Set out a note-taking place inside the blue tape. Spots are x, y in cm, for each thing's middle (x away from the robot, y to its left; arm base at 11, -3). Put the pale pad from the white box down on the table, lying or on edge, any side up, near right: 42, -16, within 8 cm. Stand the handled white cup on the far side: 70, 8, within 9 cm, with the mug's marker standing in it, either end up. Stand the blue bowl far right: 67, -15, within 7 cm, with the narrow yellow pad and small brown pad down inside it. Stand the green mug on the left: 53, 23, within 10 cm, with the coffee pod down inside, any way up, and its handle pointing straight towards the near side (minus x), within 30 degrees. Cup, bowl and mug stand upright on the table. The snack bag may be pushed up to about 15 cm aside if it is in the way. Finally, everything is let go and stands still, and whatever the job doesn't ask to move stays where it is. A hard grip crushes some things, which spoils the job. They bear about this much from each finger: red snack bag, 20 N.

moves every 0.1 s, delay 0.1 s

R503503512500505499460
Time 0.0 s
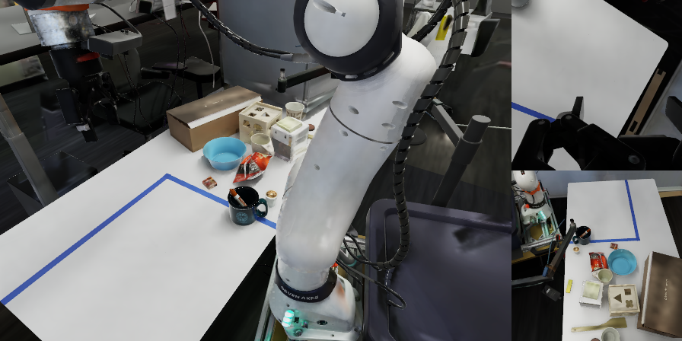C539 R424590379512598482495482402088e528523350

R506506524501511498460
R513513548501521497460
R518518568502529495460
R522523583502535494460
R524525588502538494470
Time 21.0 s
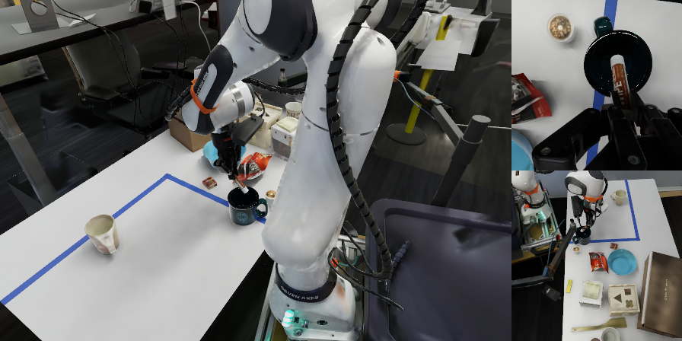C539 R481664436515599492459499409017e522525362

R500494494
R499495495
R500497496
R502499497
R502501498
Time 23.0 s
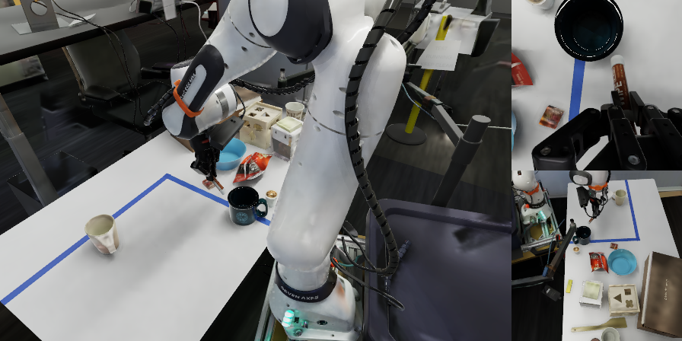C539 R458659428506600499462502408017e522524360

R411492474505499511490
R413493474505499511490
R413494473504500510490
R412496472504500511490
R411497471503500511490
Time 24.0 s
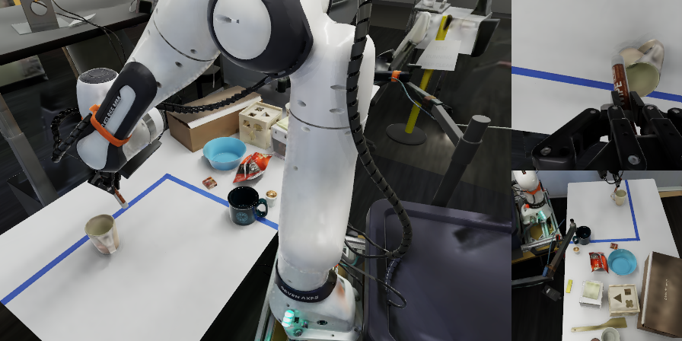C539 R395649402473596511466501406017e504527357

R454526485500502505490
R471541493499502502490
R483550498
R490555501
R492556502
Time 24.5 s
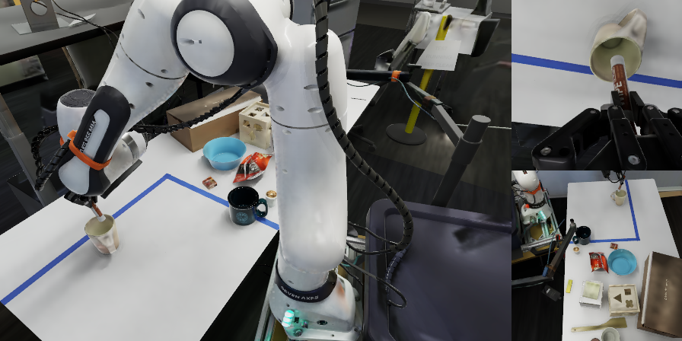C539 R386661398469594512465500406017e491532357

R493555503
R494555503
R494550504
R495546503
R495537503
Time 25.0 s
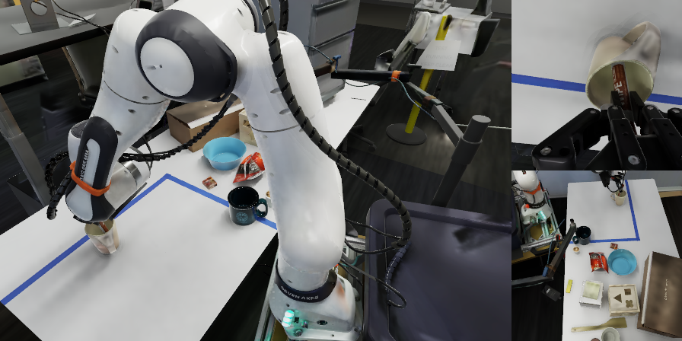C539 R385675398469594512465501406017e481537359

R495530503
R495521502
R495514502
R496510502
R497508501
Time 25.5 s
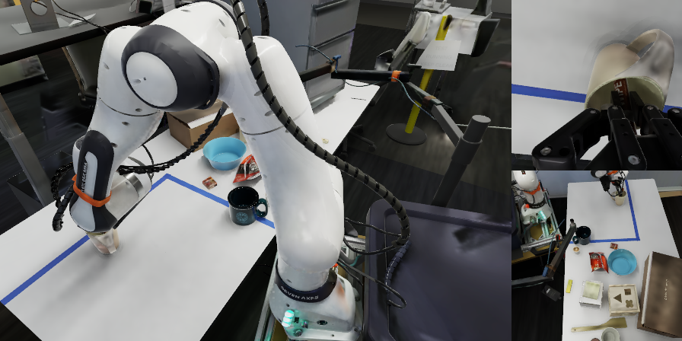C539 R384681398469594512465501406017e476541360

R498508501499499501514
R499509501499499500512
R499508501499500500512
R499507501
R498504500
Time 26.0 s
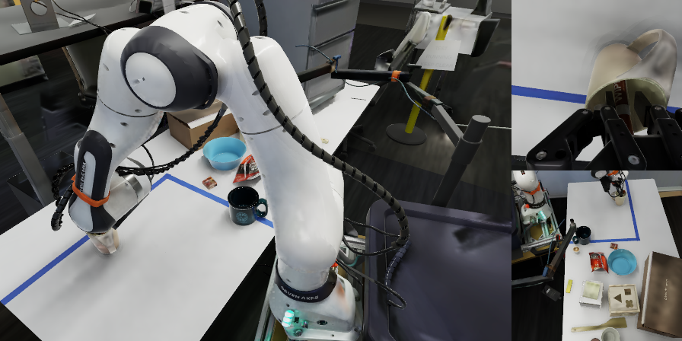C539 R384683398469594511465500406029e475542361

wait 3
R501498500
R502498500
R502499500
R502499500
R502499500
R502499500
R502499500
R503490500
R503481499
R505468499
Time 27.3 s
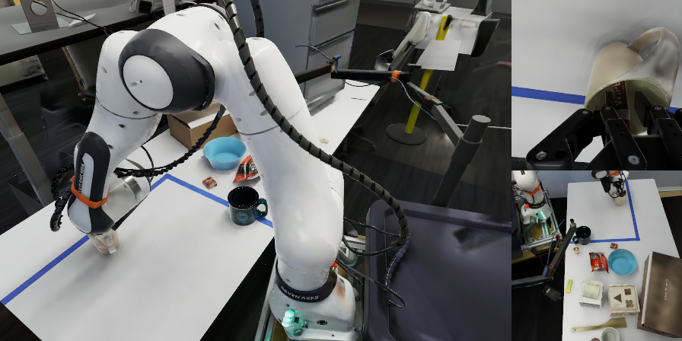C539 R383682399468594512465500406029e477541361

R508457497
R518457501500497498500
R527461505501495497500
R545481520502491495500
R560499534503487493500
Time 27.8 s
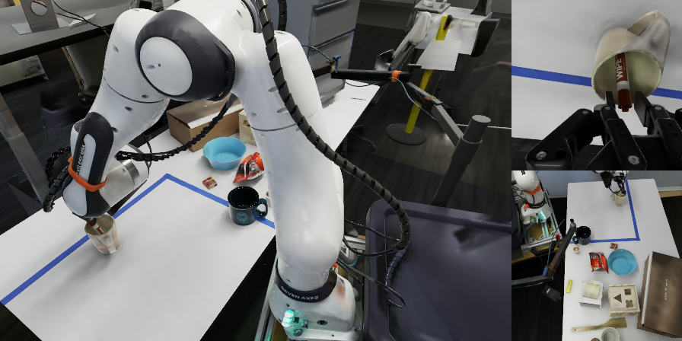C539 R388670403468594512469501405029e484536362

R574515545504485491533
R580523550504484491533
R583521547504483491531
R582516544503483492521
R583507539502483492512
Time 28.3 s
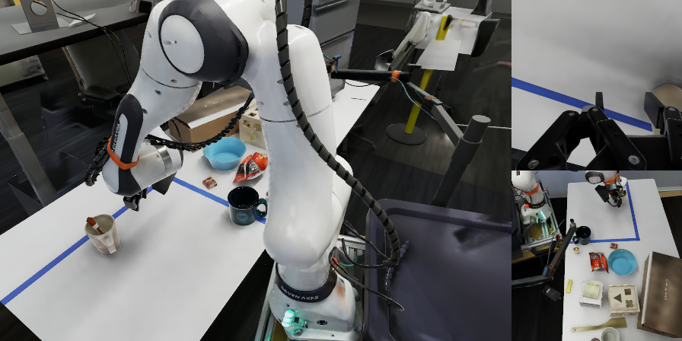C539 R417679425477597511489509401061e493533369

R584501537501483492500
R587494533500482492500
R589489529498482492500
R590484524497482492500
R590480521497482493500
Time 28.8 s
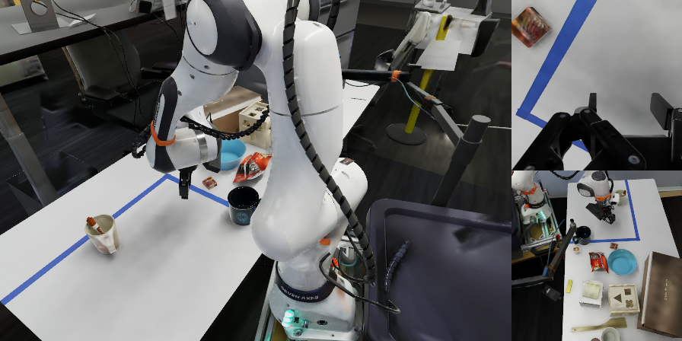C539 R451679441486599507512509401062e503531373

R591479516498483494500
R593479513498483494500
R595484508498483494500
R597489504497482493500
R595499498497482492500
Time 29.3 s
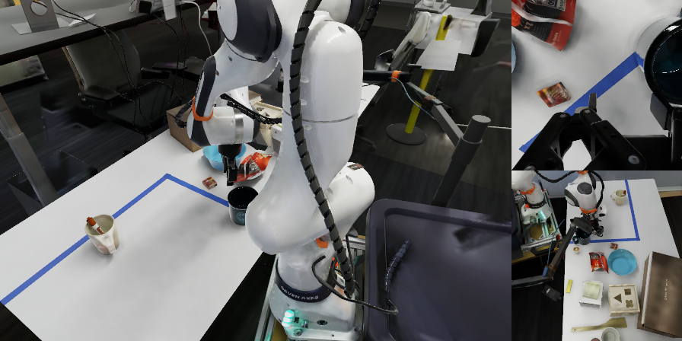C539 R482675448491600504531506405062e514528371

R592508495497482492500
R576514491497485493500
R562518489497487494500
R537514492498491496500
R519509496499494497500
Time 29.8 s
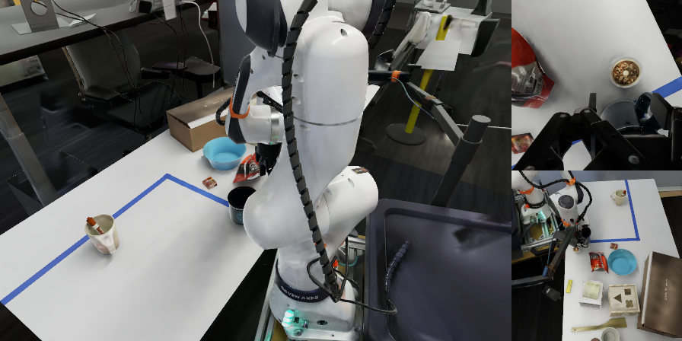C539 R511680446498600499547500412062e520527371

R507505500500496498500
R503502502501498498500
R503501502
R503501502
R503502501
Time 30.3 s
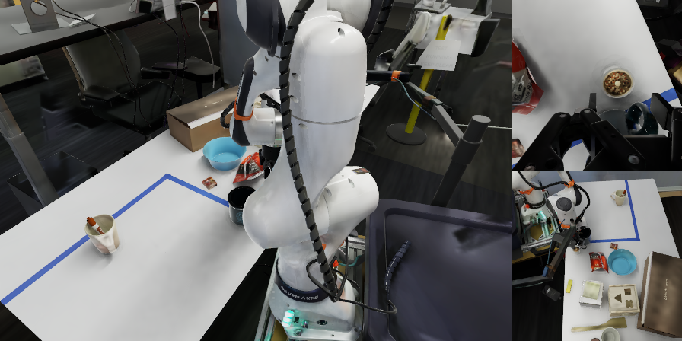C539 R512680446499600499550500413062e520527372

R502502500
R502501500
hold
hold
hold
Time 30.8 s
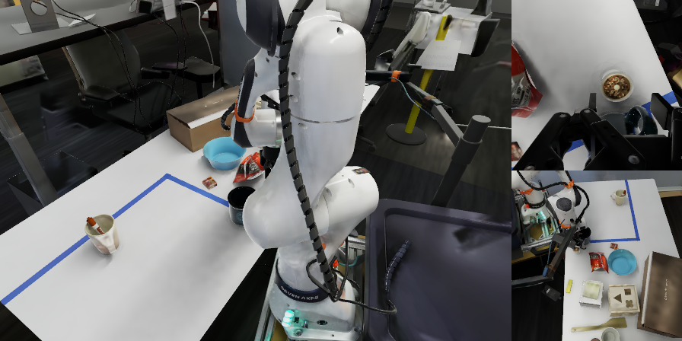C539 R513681446500600500549500413062e520527372

hold
hold
hold
hold
hold
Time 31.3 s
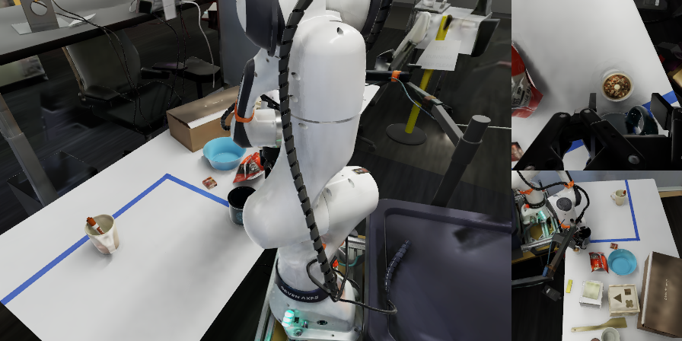C539 R513681446500600500549500413062e519528373

hold
R499513500
R498527501
R498539500
R498547500
R498542500
R499534503
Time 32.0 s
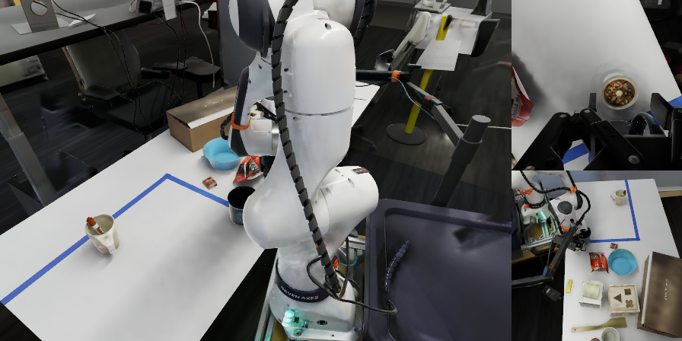C539 R512692445501600500548500412062e516531381

R500521506
R501511507
R500505507
R499502505
R499501504499499502460
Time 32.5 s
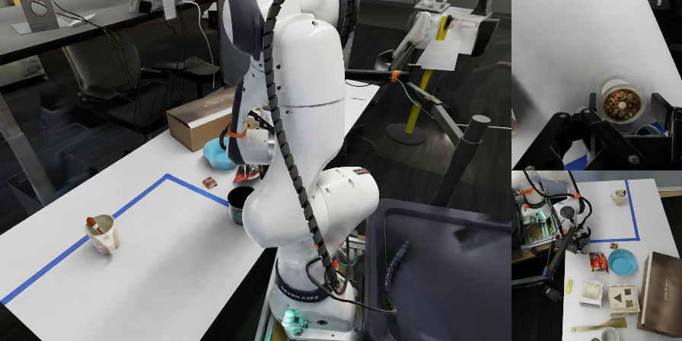C539 R512695446501600500548499412061e513535387

R499502503499499502460
R499502503499499501460
R500502501499499501460
R500502500499499501460
R499502498499500500460
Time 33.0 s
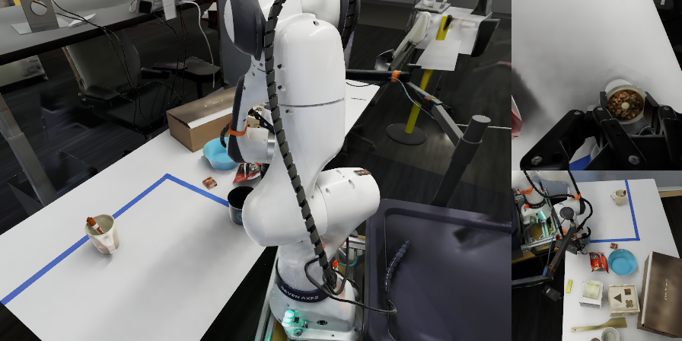C539 R512695447500600501549501413041e514535387

R499502498499500500460
R499502498
R499502498
R500502498
R500502498
R500502498
R500502498
R500502498
R500502498
R500487498
R500472498
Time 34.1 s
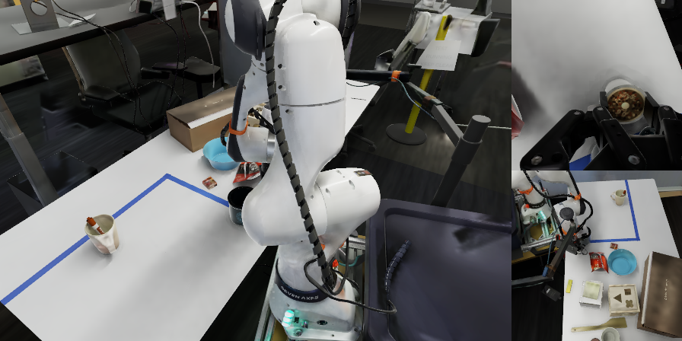C539 R512695447500600500549500413041e514534387

R500472498
R499473500
R499477501
R499482500
R500484499
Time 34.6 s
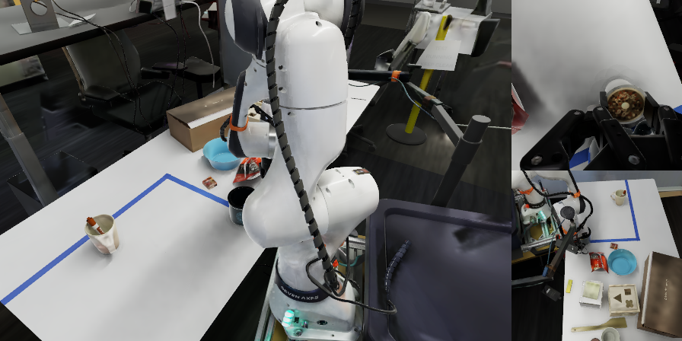C539 R512692447500600498550498413041e515533383

R500485499
R500486499
R499488499
R499492499
R499496500
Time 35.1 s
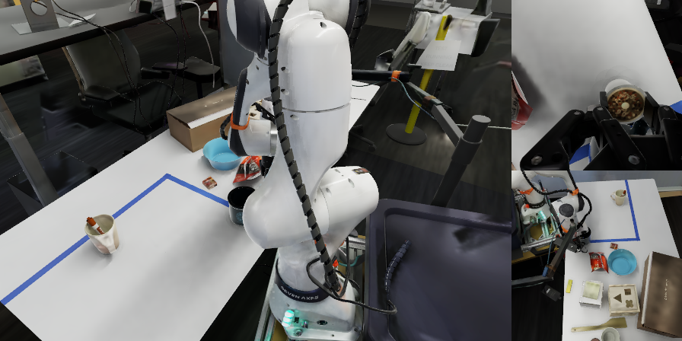C539 R512688446500600500549500413041e516531381

hold
R500502501
R501503501
R501503501
R501503502
R501503502
R501503502
R501503502
R501503502
R500502502
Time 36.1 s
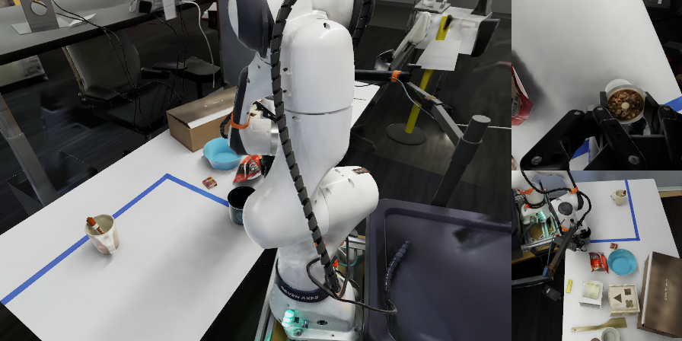C539 R512688446500600499549500413041e516531380

R500501503
R500501503
R500500503
hold
hold
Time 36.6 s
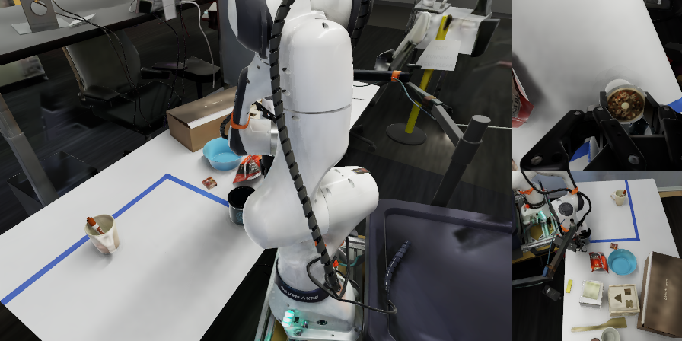C539 R512688447500600500549500413041e516531380

hold
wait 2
R496490497500498500490
R491481495500497501490
R486460490500490502490
R483441485500485503490
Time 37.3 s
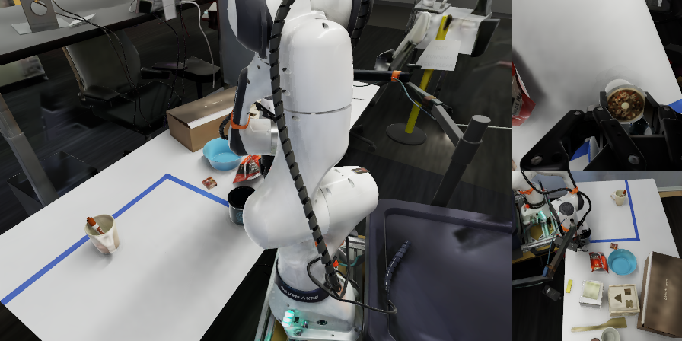C539 R511687447501600499553499415041e517530376

R475435479501481503490
R469437472501480503490
R457454463501476502490
R448470457501472501490
R450488459500472500490
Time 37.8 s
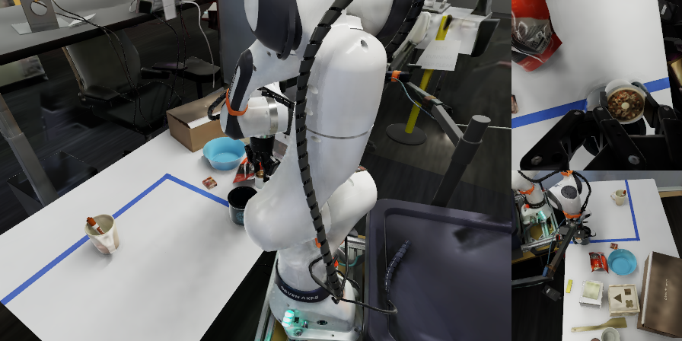C539 R499669441500600500573500432041e523525361

R457500463500475500490
R476503474500483500490
R490502485500490500490
R499499493501494501490
R501498497501497501490
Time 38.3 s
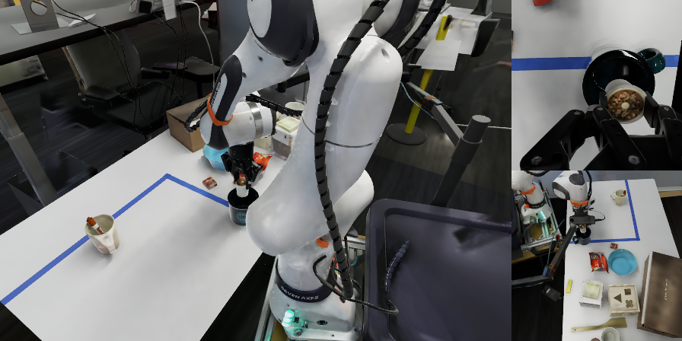C539 R488669432501600499585498447041e524524356

R501498497501497501490
R501498497
R501498497
R501497498
R501497498
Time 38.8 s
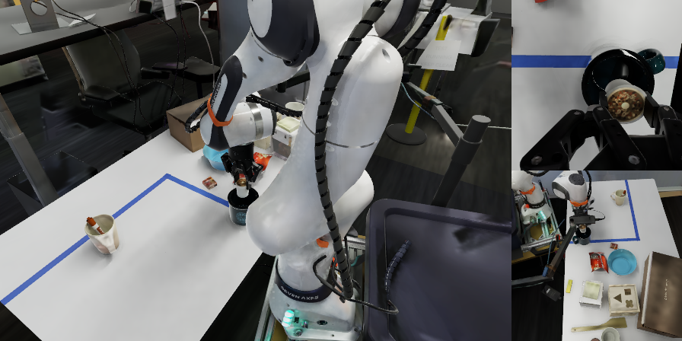C539 R488669432501600499586499450041e524524355

R501498499
hold
hold
hold
hold
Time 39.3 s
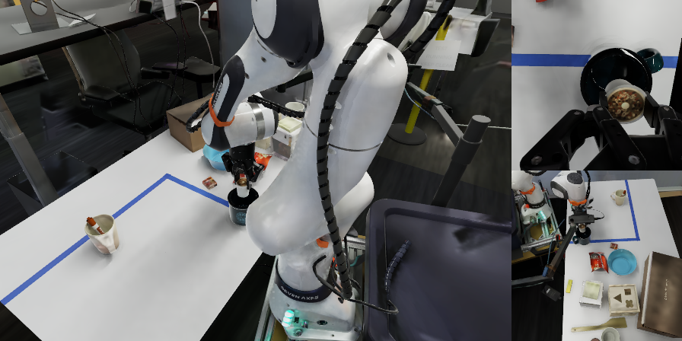C539 R489668431500600500586499450041e525524354

hold
R499512501
R499523502
R499536502
R499545501
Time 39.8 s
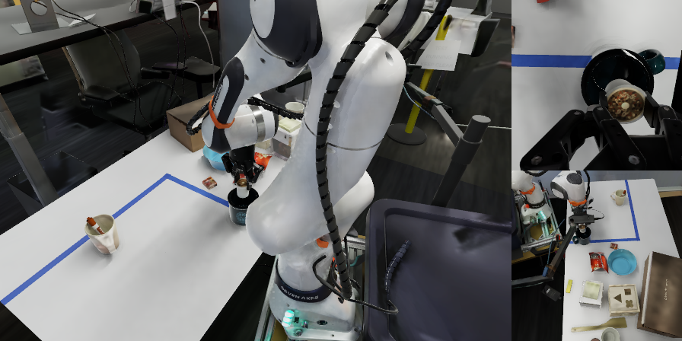C539 R489673431500600501587501450041e522524358

R499549502
R498548502
R497541502
R496533503
R495522505
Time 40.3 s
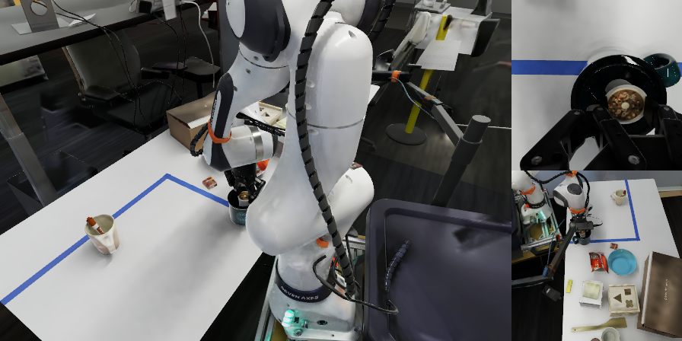C539 R490685431500600500586500450041e515527368

R494513505
R494508505499501500514
R494505505499501500510
R495505504499500500510
R495505503
